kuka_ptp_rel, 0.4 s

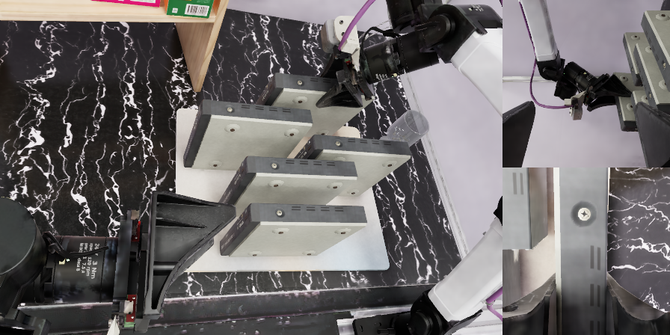R joints 10 111 104 -65 -39 -74, 404 -147 192, 13 66 -74, 99 -4 14, 33. L joints -16 27 27 -1 80 89, 119 107 313, -9 -100 -1, -1 1 -100, 86. Camera 5 202 697, 42 -33 -85, -14 -94 29

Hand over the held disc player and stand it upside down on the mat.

R: PTP_REL {A1 0.11, A2 0.17, A3 -0.01, A4 -0.48, A5 0.33, A6 -0.10}
R: GRIP(0.0)
L: PTP_REL {A1 0.49, A2 -0.11, A3 -0.13, A4 0.09, A5 0.49, A6 -0.08}
L: GRIP(87.2)
